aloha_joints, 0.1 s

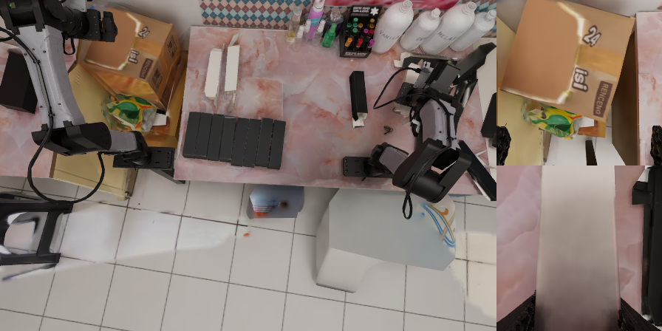R joints -23 61 32 -29 -3 -7, 246 -500 90, 50 -18 -85, -29 -96 3, 42. L joints 12 76 99 -84 5 11, 273 444 329, 50 2 -87, -1 -100 -2, 94. Camera -204 20 987, 19 1 -98, 5 -100 0
[0.201, 1.324, 1.736, -1.464, 0.091, 0.189, 1.00, -0.409, 1.069, 0.558, -0.499, -0.046, -0.117, 0.45]

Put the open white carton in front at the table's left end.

[0.201, 1.324, 1.736, -1.464, 0.091, 0.189, 1.00, -0.227, 0.989, 0.627, -0.646, 0.022, 0.038, 0.43]
